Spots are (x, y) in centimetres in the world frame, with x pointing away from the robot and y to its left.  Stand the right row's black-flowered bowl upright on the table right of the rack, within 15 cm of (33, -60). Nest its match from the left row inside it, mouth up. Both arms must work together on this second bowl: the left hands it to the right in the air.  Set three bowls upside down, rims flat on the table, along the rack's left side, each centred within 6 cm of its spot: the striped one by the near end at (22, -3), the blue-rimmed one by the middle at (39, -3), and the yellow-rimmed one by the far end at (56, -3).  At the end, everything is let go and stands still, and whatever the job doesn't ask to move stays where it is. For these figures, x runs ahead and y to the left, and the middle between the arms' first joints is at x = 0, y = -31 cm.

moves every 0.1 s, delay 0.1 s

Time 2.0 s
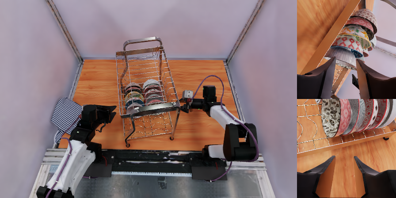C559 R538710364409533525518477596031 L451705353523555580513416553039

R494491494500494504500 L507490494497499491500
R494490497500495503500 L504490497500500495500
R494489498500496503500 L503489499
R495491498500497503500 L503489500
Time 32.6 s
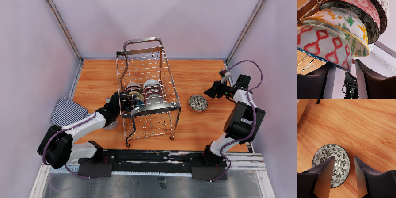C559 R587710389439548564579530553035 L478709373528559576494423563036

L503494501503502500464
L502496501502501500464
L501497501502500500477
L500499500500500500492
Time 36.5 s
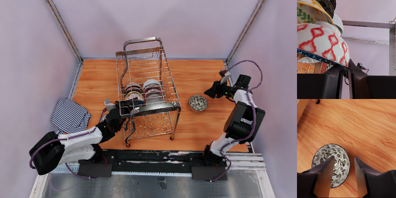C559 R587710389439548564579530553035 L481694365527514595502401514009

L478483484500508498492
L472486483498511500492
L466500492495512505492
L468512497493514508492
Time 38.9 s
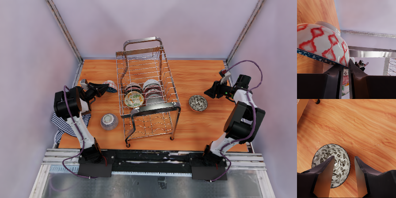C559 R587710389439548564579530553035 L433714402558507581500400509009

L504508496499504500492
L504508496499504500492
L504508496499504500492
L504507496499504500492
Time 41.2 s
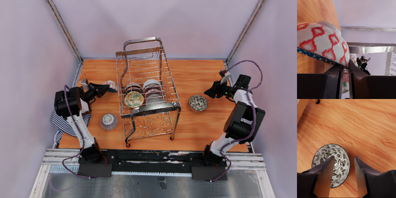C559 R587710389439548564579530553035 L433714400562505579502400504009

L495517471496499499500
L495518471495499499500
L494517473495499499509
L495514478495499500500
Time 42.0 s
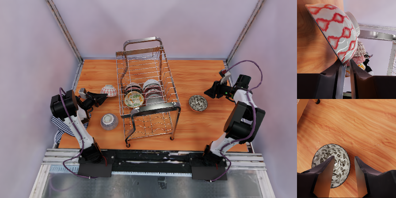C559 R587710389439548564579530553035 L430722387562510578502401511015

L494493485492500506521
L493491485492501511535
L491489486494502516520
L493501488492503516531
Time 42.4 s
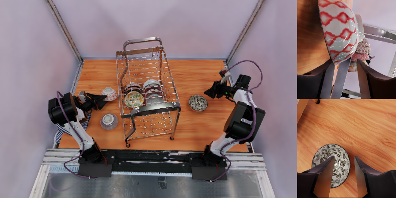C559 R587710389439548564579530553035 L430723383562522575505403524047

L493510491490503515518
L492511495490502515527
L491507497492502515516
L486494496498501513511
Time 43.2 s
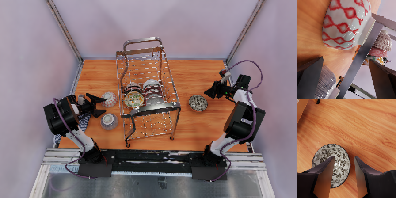C559 R587710389439548564579530553035 L428729373561547564520413545086

L495453500509499505500
L503446506508497504500
L509443509506494503500
L521446512503490502495
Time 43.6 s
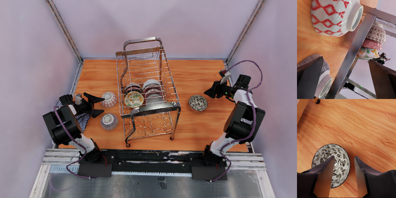C559 R587710388439548564579530553035 L428720370559548565521413544086

L532450514500487500495
L546459515497482498495
L554468514495477496500
L559475515494473495495
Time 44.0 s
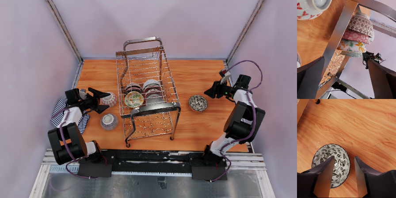C559 R587710388439548564579530553035 L442708370556551565520415548081

L557475520496469494495
L549475525498466493495
L542477528500464492495
L529476531503465491495
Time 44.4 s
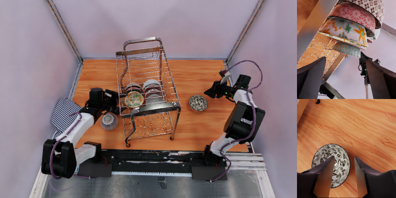C559 R587710388439548564579530553035 L467707367549560563515423562075

L522473534506467491495
L513466537510471491495
L510459536513475490495
L505457532514481490500
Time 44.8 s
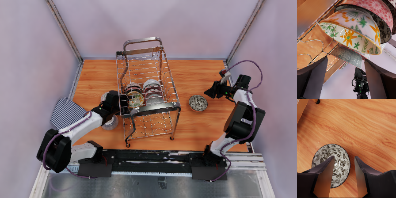C559 R587710388439548564579530553035 L476711369534567566503429570069

L501459528514485490500
L500460526514489491500
L501461523514492491500
L503461522514493491500
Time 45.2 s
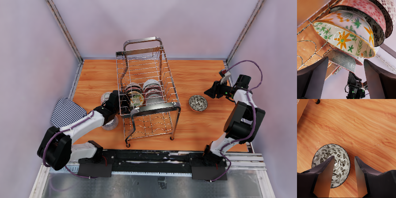C559 R587710388439548564579530553035 L476710371529566569497428570067

L503461521514494491500
L503463519513495492500
L503470514511497493500
L503478509508498495500
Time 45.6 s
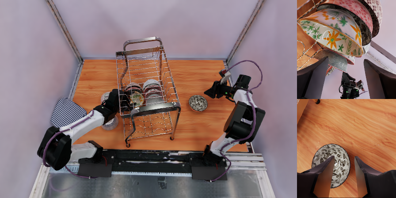C559 R587710388439548564579530553035 L476706375528561575491424565067

L502485505506499497500
L501492502503500498500
L501497500
hold
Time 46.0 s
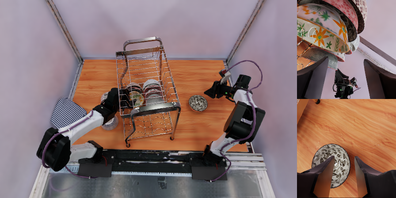C559 R587710388439548564579530553035 L477701377528554579487421560067

L501502498
L501503498
L501503498
L501503498
L501503498
L501503498
L501503498
L501503499
L500503499
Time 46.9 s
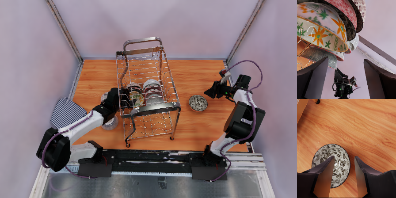C559 R587710388439548564579530553035 L477700377529554579486421559067

L500502499
L500503499
L499502500
L499502500
L498507508498499501470
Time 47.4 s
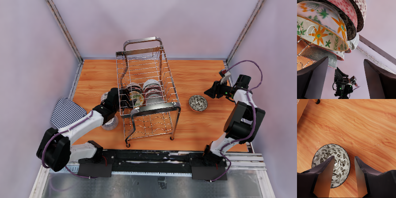C559 R587710388439548564579530553035 L477700377529554579487421559067

L497511516498499501470
L497515521498499501478
L497514524
L500504518
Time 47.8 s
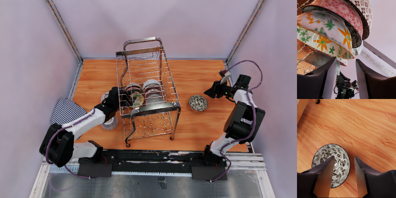C559 R587710388439548564579530553035 L476706379528559576488423563037

L502495513504501498500
L503490509504501498500
L502490508504500498500
L501491507503500499500
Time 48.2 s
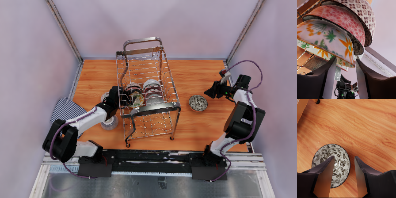C559 R587710388439548564579530553035 L476707381528559576488424563037

L500493507503500499500
L500495506503500499463
L500497504502500499463
L500500501501500500477
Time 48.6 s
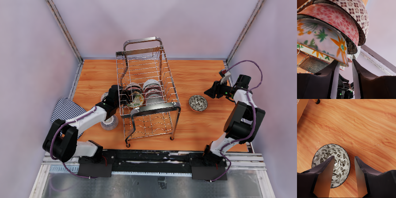C559 R587710388439548564579530553035 L476705383529557577488422562016

L500500501500499499492
L501500501500499499492
L500500501500499499492
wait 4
L501497500505499500492
L501493499509499500492
L501489497516498501492
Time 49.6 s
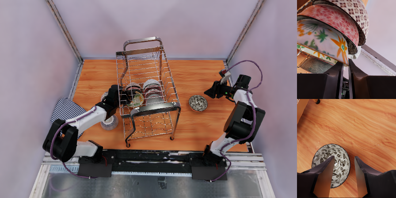C559 R587710388439548564579530553035 L476705383529556577489422561009

L500484496523497502492
L500480495528497502492
L500475495531497503492
L500475494532498503492
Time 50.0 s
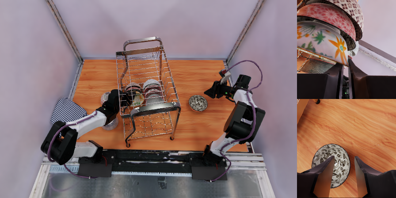C559 R587710388439548564579530553035 L477704381528544585492412548008

L499473493533498503492
L498470494532498502492
L498467496531497501492
L498461497525497499492
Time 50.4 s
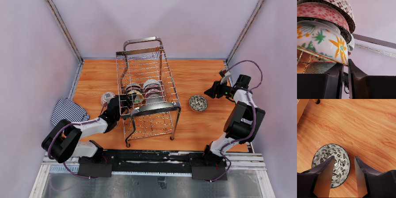C559 R587710388439548564579530553035 L477703379528525593499403526008

L498458496520497497492
L497458490514497496492
L498457484510498494492
L498463482507498493492
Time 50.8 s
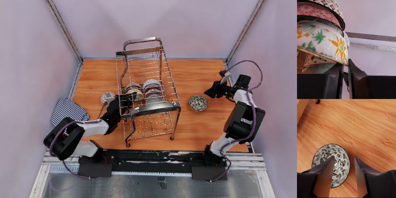C559 R587710388439548564579530553035 L478700377527516595503401516008

L497474483504497492492
L495485491503496493492
L494496495500496495492
L494499497500496496492
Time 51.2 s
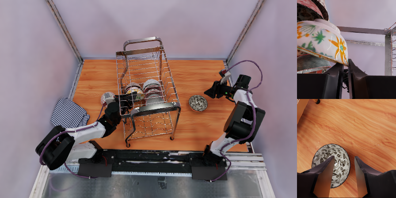C559 R587710388439548564579530553035 L479692374528510595499401511008

L494499497500497497492
L495497497501497496492
L495498497501497497492
L495497497501498497492
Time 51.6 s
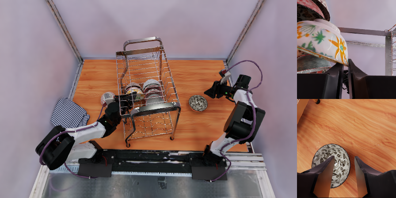C559 R587710388439548564579530553035 L479693374527511596499401512008

L496496497501499497492
L498494498502500497492
L500495499
hold
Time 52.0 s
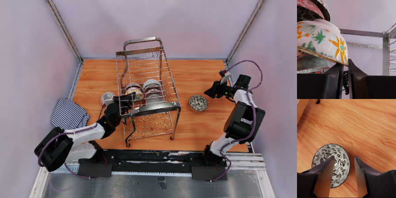C559 R587710388439548564579530553035 L478692373525510596496401511008

hold
hold
hold
hold
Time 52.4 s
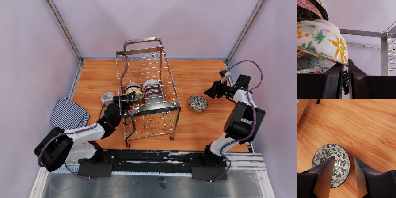C559 R587710388439548564579530553035 L478691373525509596495401511008

L501502500
L501502500
L501503500
L501503500
L501503500
L501502500
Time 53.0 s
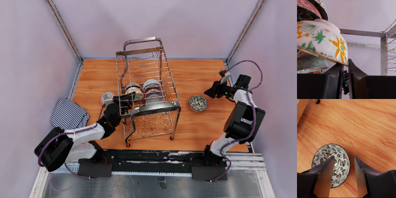C559 R587710388439548564579530553035 L478691373526509596495401510008

hold
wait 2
L497496493498503501492
L493492485497506501492
L484487482496510501492
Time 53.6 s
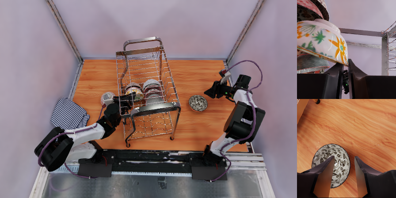C559 R587710388439548564579530553035 L478691372527510596496401511008

L476484482495512502492
L467492492493513505492
L466499499491515508492
L465497511492517509492
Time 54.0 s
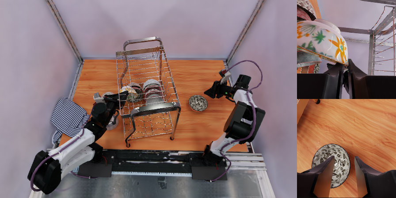C559 R587710388439548564579530553035 L467684370532508594494401510008

L464487519496519508492
L466480530500521506492
L467478538502523506492
L472481548505524505492
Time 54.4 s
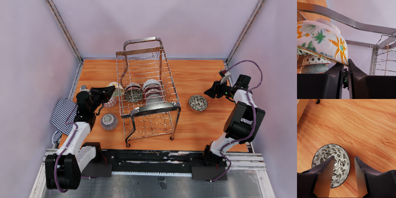C559 R587710388439548564579530553035 L448685380535519592501402520008

L476480556508524504492
L481482564511522504492
L483486569512520504492
L487492572512518503493
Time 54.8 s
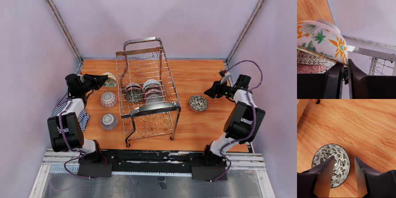C559 R587710388439548564579530553035 L437686400549521584505403522008

L489498574511517502493
L496505569509515500493
L502510564507514499493
L514516554506513497493
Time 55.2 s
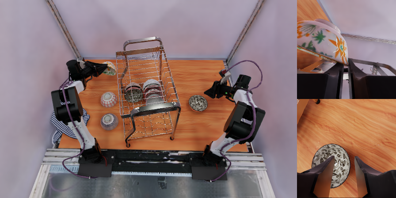C559 R587710388439548564579530553035 L432691425560516578507401515008

L524520548505514495493
L532524539504513494493
L533526533503513494493
L524521522503509495493
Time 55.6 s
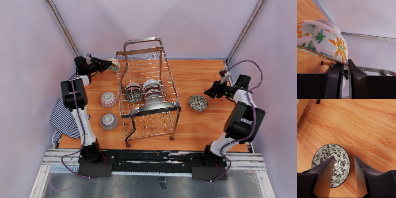C559 R587710388439548564579530553035 L436704441568512572505401512008

L515514515504506497493
L507505507504504498493
L503502505504503499493
L503507503
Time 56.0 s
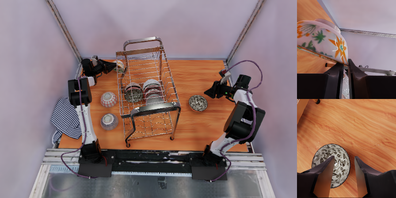C559 R587710388439548564579530553035 L441712445572509569503401510008

L503513503
L503512502
L502512502496500499493
L502512502495500499493
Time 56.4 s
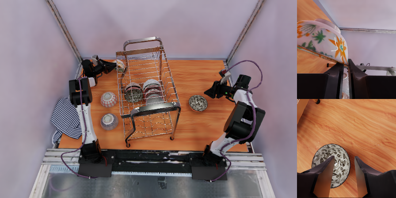C559 R587710388439548564579530553035 L441712445573505568503400504008

L502512502494500499493
L502512502494500499493
L502512502494500499493
L502511502494500499493
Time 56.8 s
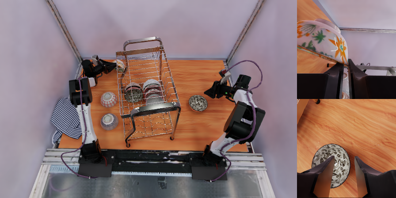C559 R587710388439548564579530553035 L441712446574504568503400504008

L502511502494500499493
L502511501494500499493
L502511500494500499493
L502511499495500499493
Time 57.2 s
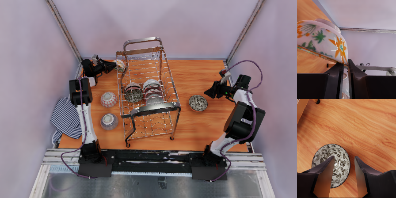C559 R587710388439548564579530553035 L441712446574505567502400504008

L502511499496500499493
L502510499496500499493
L502510499496500500493
L501505499498500500494
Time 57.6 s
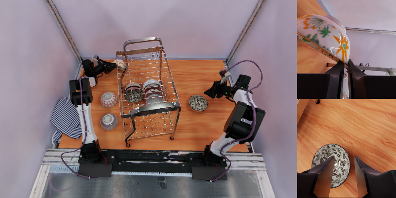C559 R587710388439548564579530553035 L441714446574506567502400507006

L500504499499499500494
L500504499499499500494
L499495497
L497486496
L492484489
L487482483
L484487478
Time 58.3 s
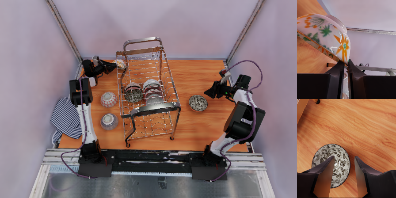C559 R587710388439548564579530553035 L441714445574507567502400508006

L481492478
L482497483
L485502488
L488500492
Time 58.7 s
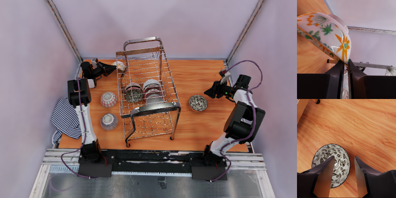C559 R587710388439548564579530553035 L440714441574507567502400509007

L489499494
L489499494
L489499495
L489499495
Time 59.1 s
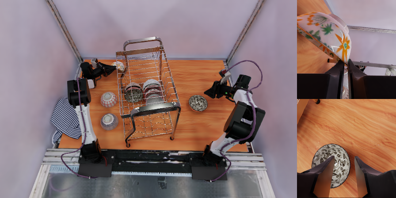C559 R587710388439548564579530553035 L440715441574507567502400509007

L489499495
L490499495
L492498497
L495498499
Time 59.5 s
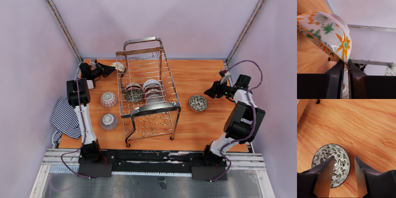C559 R587710388439548564579530553035 L438715439575506566502400508007

L497497501
L498497501
L498496501
L496501498499499500509
L494505495
L493507493
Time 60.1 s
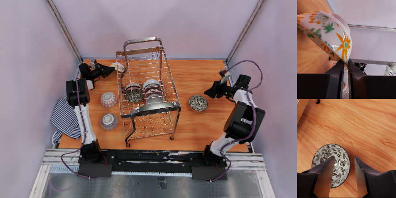C559 R587710388439548564579530553035 L437716438575507566502400508007

L495504493
L499500495503500502509
L501498495505501502500
L502494498505501503500
